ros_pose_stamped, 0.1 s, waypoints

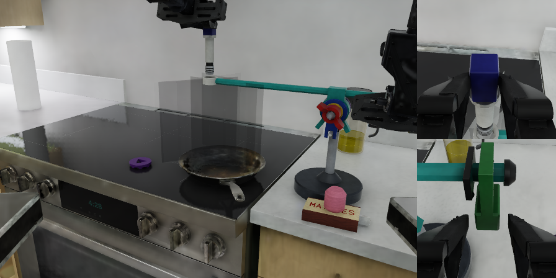R 393 -349 196, 86 -38 -34, -41 -91 -1, 36. L 585 7 365, 86 -42 -28, -44 -90 0, 24. Camera -290 7 397, 94 0 -33, 0 -100 0
right_pose: {position: {x: 0.3931, y: -0.3488, z: 0.1961}, orientation: {x: 0.801, y: -0.175, z: 0.561, w: 0.114}}
right_gripper: {position: 0.0356}
left_pose: {position: {x: 0.5846, y: 0.0069, z: 0.3653}, orientation: {x: 0.779, y: -0.178, z: 0.586, w: 0.137}}
left_gripper: {position: 0.0237}

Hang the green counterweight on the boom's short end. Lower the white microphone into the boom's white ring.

right_pose: {position: {x: 0.3861, y: -0.3454, z: 0.1989}, orientation: {x: 0.799, y: -0.173, z: 0.564, w: 0.115}}
right_gripper: {position: 0.0364}
left_pose: {position: {x: 0.5845, y: 0.0063, z: 0.3634}, orientation: {x: 0.782, y: -0.174, z: 0.583, w: 0.138}}
left_gripper: {position: 0.0113}
